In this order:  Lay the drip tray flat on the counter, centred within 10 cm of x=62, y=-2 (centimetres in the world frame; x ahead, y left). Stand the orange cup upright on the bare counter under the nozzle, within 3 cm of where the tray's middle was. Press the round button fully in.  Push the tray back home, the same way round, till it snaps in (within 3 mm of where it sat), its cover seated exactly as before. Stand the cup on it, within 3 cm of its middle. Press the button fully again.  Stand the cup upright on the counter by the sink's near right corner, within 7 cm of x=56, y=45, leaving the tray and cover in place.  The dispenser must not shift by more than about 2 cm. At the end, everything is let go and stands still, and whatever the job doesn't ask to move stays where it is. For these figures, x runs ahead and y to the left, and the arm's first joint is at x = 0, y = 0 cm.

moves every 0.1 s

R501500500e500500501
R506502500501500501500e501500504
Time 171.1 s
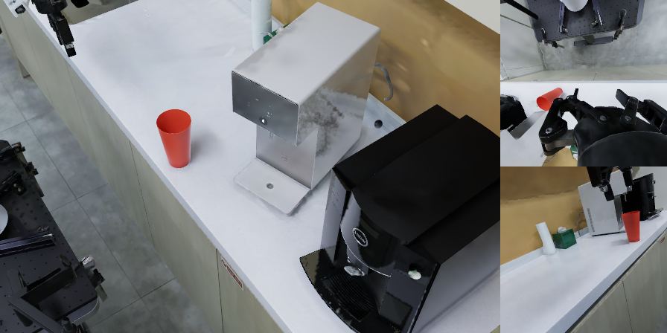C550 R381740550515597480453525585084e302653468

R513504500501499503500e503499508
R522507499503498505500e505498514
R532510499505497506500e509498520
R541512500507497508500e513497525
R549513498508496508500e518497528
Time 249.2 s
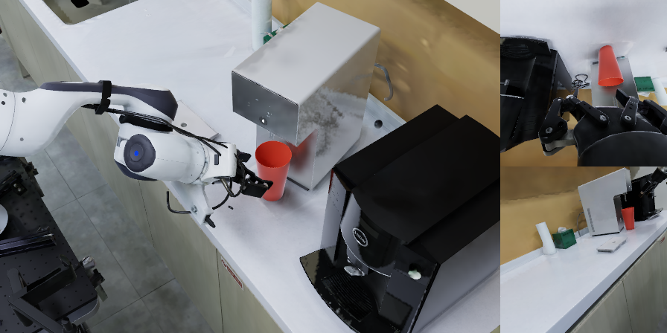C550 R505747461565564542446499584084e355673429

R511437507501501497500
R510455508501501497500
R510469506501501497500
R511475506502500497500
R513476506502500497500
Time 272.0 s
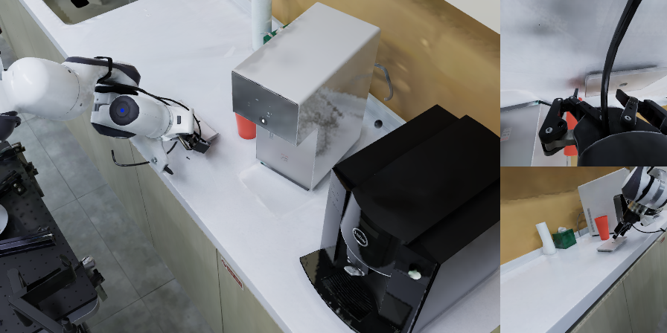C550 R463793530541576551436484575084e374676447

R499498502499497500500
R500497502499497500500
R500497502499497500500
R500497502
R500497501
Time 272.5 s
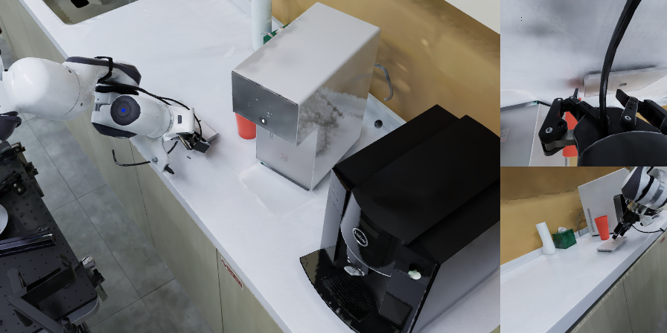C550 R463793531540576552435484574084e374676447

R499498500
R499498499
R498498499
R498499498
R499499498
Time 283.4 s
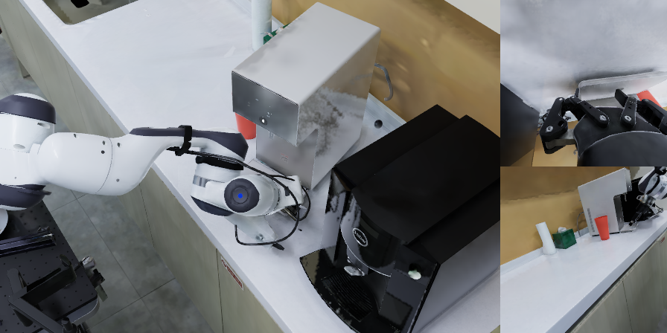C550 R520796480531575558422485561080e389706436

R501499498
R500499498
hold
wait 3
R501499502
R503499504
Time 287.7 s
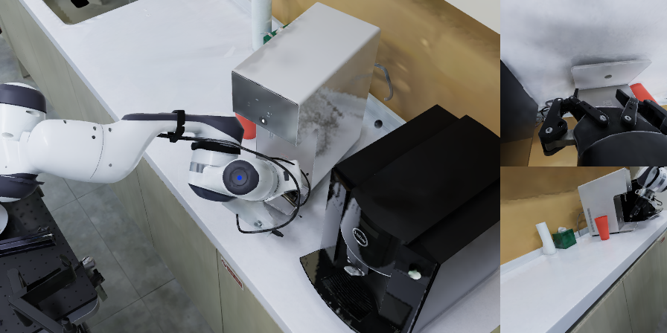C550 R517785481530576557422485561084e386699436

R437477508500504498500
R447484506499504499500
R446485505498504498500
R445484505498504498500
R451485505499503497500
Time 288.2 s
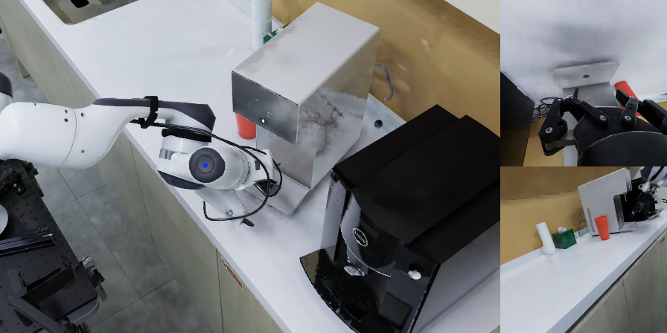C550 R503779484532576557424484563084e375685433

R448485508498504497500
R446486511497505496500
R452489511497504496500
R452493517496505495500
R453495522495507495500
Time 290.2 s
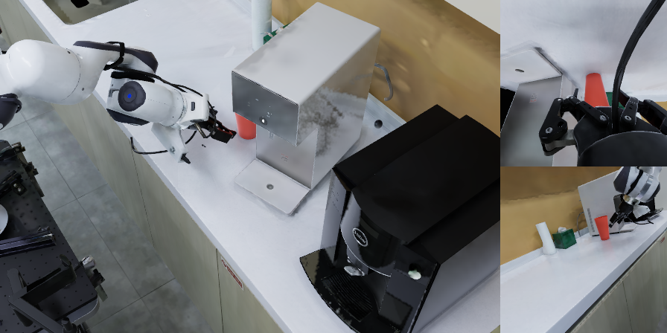C550 R482779525557570544442496581084e373673453

R498503505498506497500
R499502502498506497500
R499502501498506498500
R499503501498506498500
R499503502498506498500
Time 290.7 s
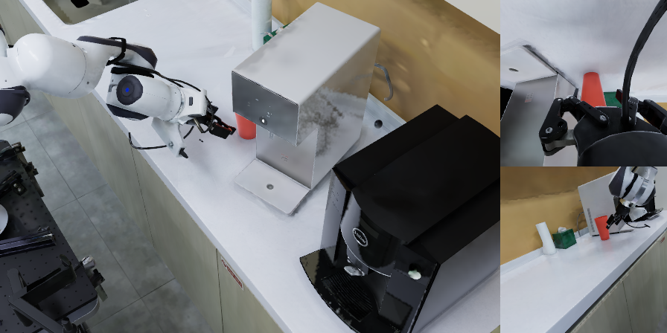C550 R482780530560569541445498584084e376674458

R499503502499505498500
R499503499499505498500
R499502495499504499500
R499502492498504499500
R498502492498504499500
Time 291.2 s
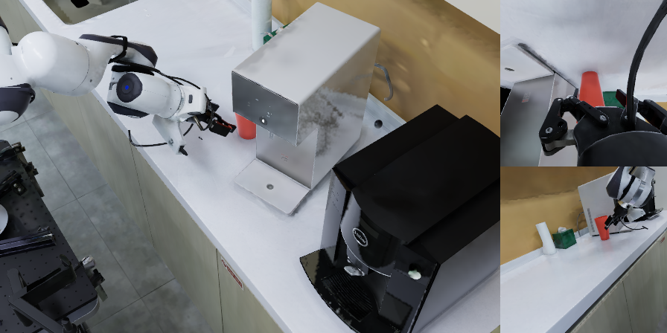C550 R482780532561568540446498584084e377675460

R497502492498503499500
R497501493498503499500
R496501494498502499500
R496502495
R496502497
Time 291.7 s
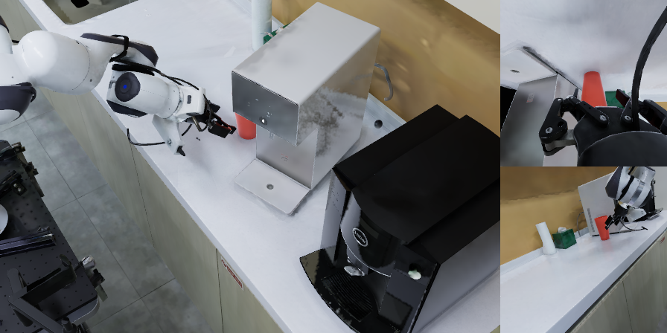C550 R482780530562568538449499586084e377675460

R496502497
R497501498
R498500499
hold
hold
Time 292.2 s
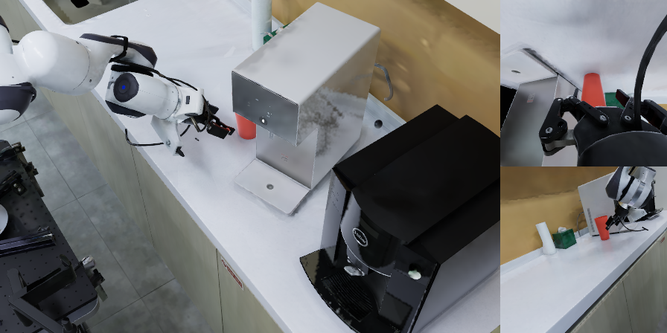C550 R482781530562569537449500586084e377675460

hold
hold
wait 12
R497501490
R494502479
R490503466
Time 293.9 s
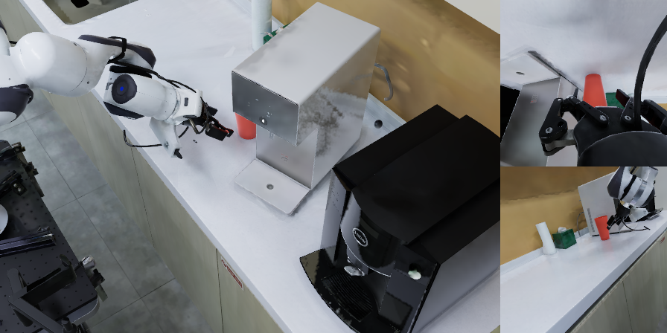C550 R481781528562569537449499586084e376674459

R488504457500498499500
R490503466
R489503466500497499500
R489504468501496499500
R491503475501496499500
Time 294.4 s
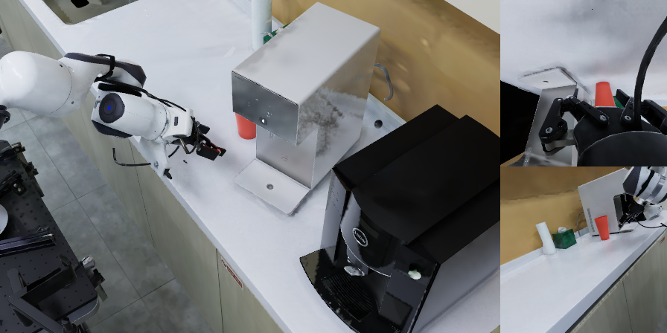C550 R476782512563569536450501586084e370673447

R493504470502496499500
R495504467502496499500
R497503471503496499500
R502503468503496499500
R507503466503496499500
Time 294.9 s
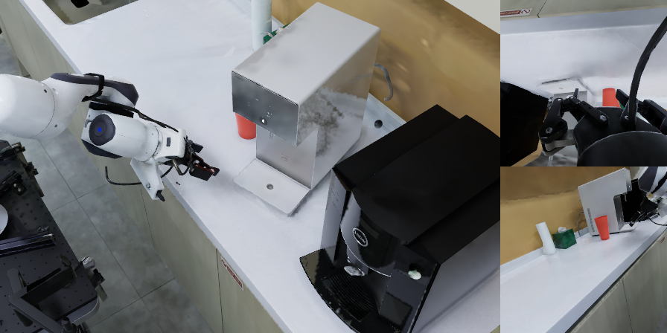C550 R473784496561570536448501586084e364674435

R510503470503496498500
R518503470503495498500
R525503470503495498500
R529502474504496497500
R537504472503496497500
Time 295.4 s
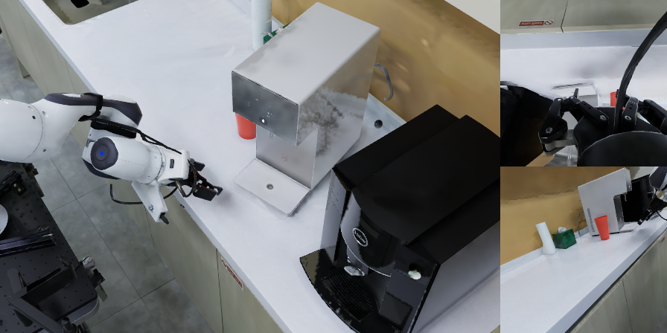C550 R476786483560570538446501584084e360677427

R542506472503496497500
R541507475503496497500
R544509475503497497500
R546512476503497497500
R539512483502497498500
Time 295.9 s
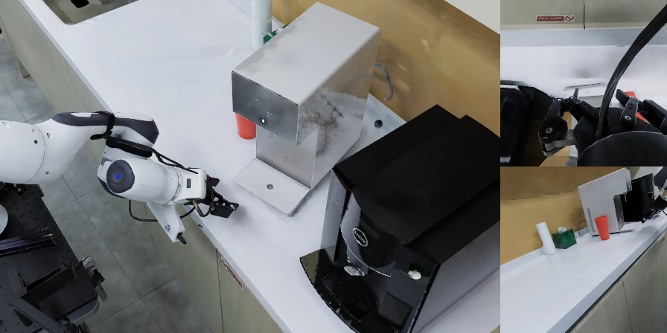C550 R486787472560569540445500583084e362683422

R540515487502497498500
R539516491501497498500
R536516493501498498500
R534516495
R531516496
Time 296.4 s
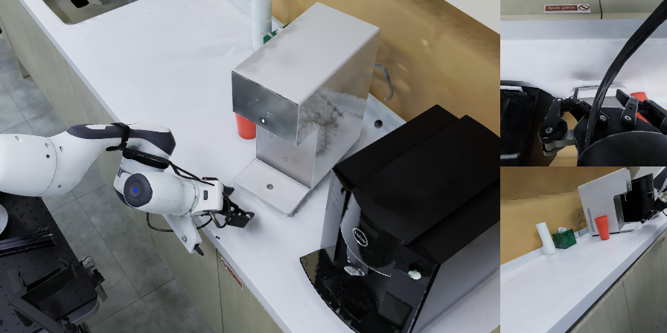C550 R495790468561568542444499583084e366688421

R528516496
R525515497
R520514497
R518514500
R517514502
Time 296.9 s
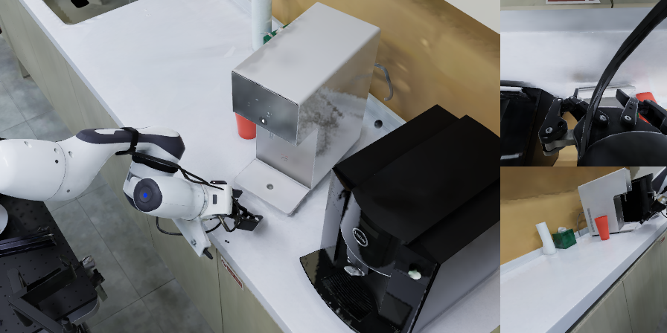C550 R499792468561567542444499583084e370691421

R517514504
R518514505
R516513504
R513512502
R511512500
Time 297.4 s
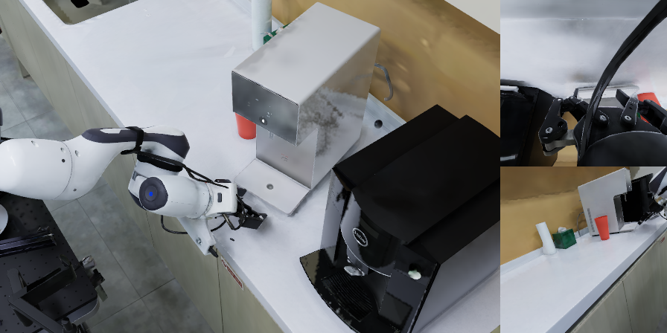C550 R502792469561567542444500583084e372693422

R509512499
R509512499
R509512499
R508510500
R507507500
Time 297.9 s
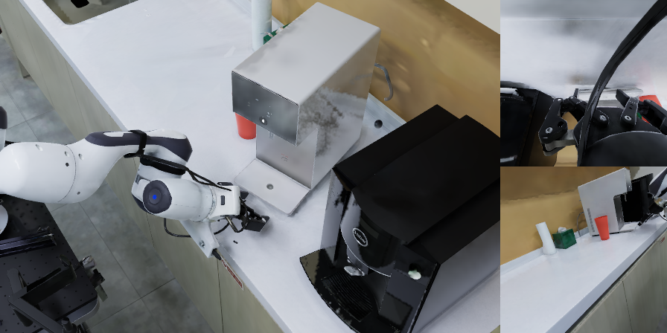C550 R503795469561567542443500582084e373695422

R504503501
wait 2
R498498499
R498498500
R498498500
R498498500
R498498500
R498498500
R498498500
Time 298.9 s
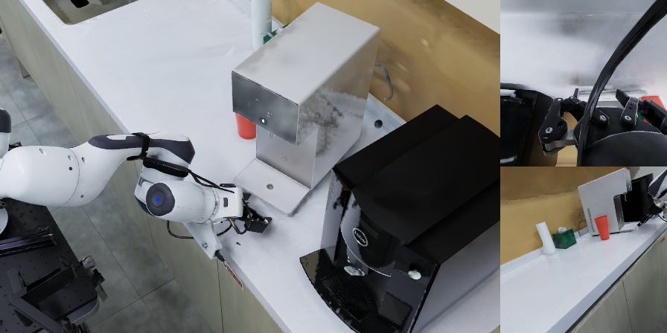C550 R505796469561567543443500582084e374696422

R498498500
R498498500
R498499500
R497499500
R497500500
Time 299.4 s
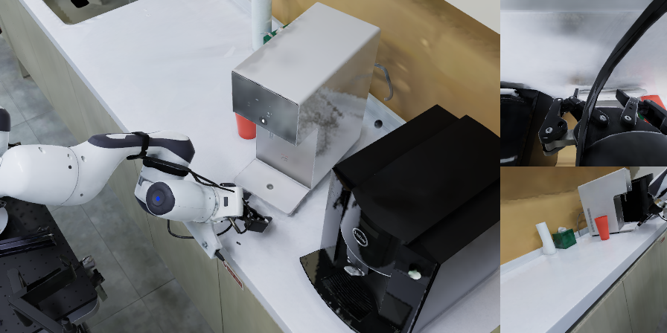C550 R505795469561567543443500582084e374696422

R497501500
R497501500
R498501500
hold
hold
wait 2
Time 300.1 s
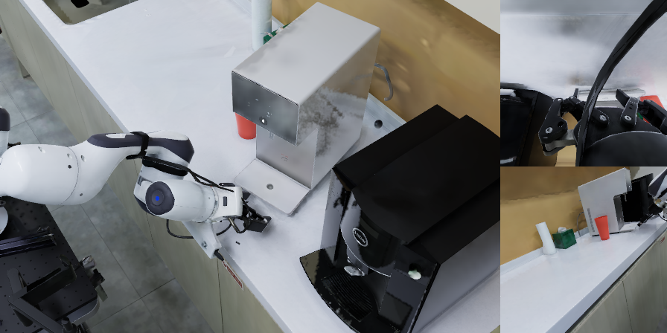C550 R504795469561567543443500582084e374696422

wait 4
R502501503
R505502506
R506502508
R508502510
R510503510
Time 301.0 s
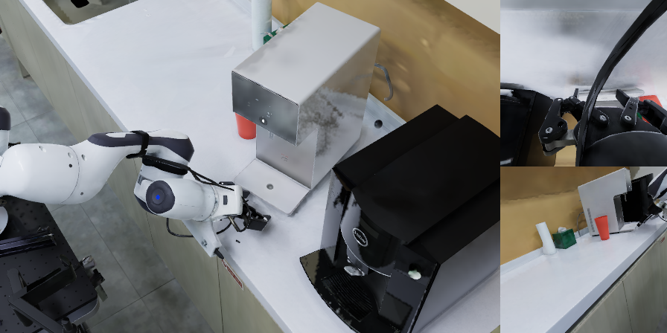C550 R504795471560567543442499582084e374696422

R512503509
R513503508
R515503506
R514503503
R513503501
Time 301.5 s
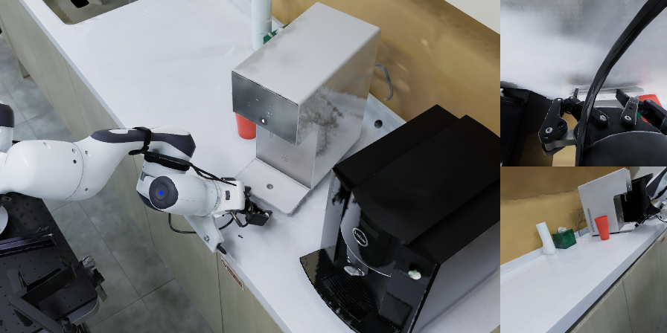C550 R505795474560567544441499581084e376696424

R512503500
R511504500
R511504500
R511504500
R510504501
R508504503
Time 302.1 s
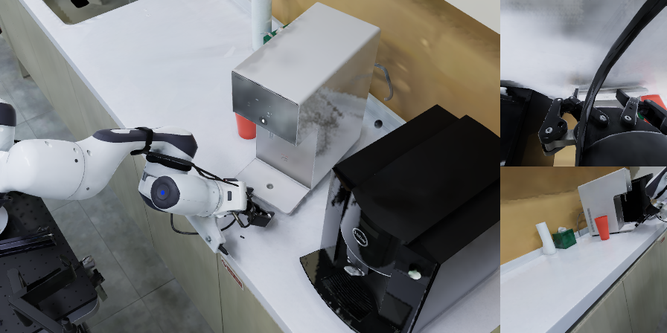C550 R506795473560567543442500582084e376696424

R506504504
R505504504
R505504505
R500502499
R495499493
R488496489
R482493486
R470485492
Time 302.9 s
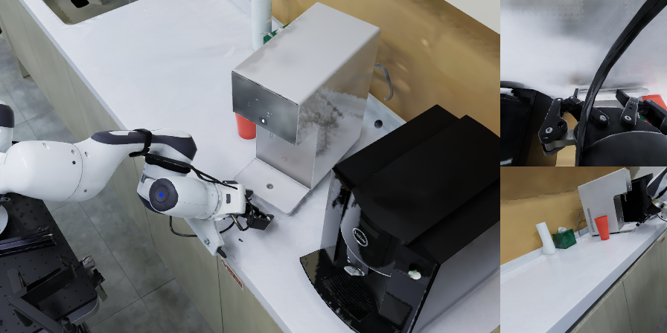C550 R505795470561567542443499582084e375695423

R459478499
R452475509
R447475516
R452480516
R454485521498501501500
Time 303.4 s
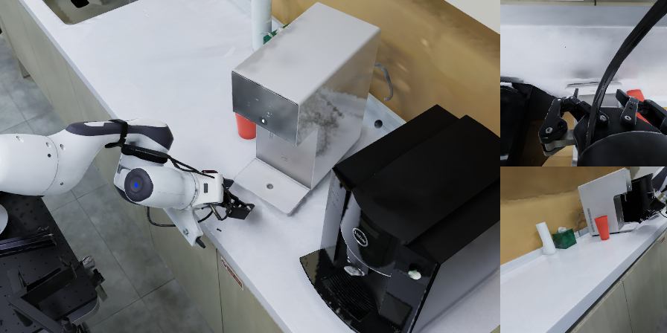C550 R493788474560567544442499581084e366688421

R455487524498502501500
R459488525498503501500
R460488529498503501500
R462489531498504501500
R465489529498504500500
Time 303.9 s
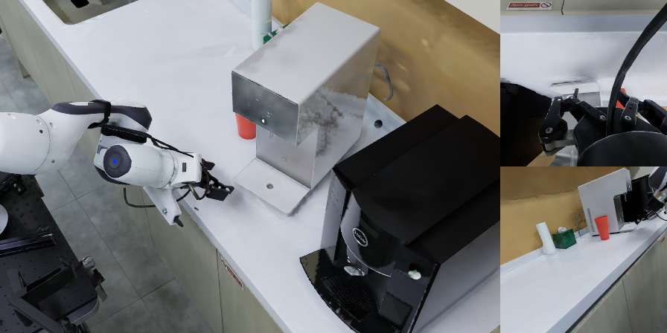C550 R480785486560568543443498582084e363681425

R472490533498503500500
R480490537498503500500
R487491536498503500500
R495490539498503499500
R501490541498503499500
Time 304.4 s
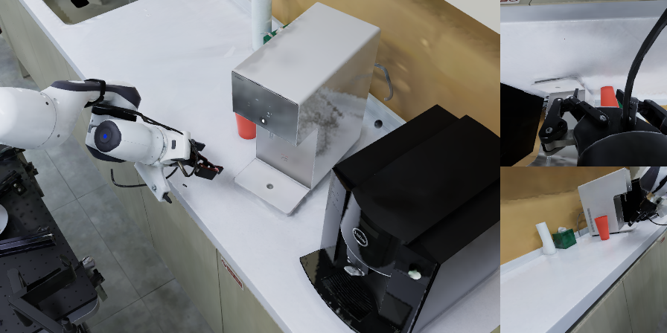C550 R474783501560568542445498583084e366677433

R503492534498503499500
R509493535498504499500
R514492535498504499500
R515492530499503499500
R516492529499503499500
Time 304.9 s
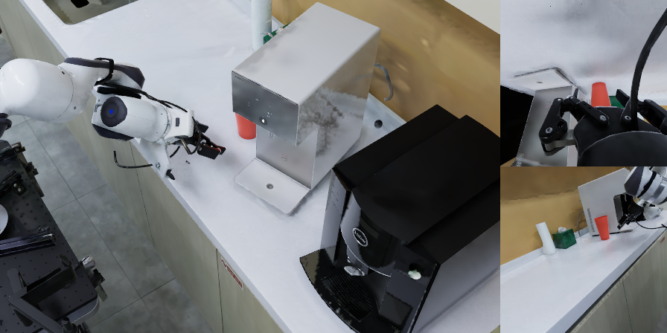C550 R476783516561569540446499584084e372675446

R514492525499503499500
R513494522499503499500
R511495519500503499500
R509496516
R508497512
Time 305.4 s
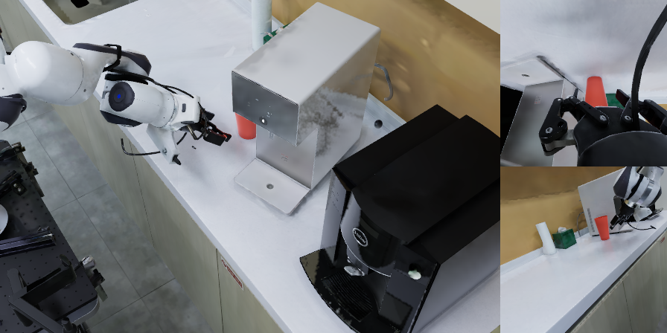C550 R480781525562568539447499585084e375674454

R507498509
R506498507
R505498507
R504499508e501497515
R504499508e501497515
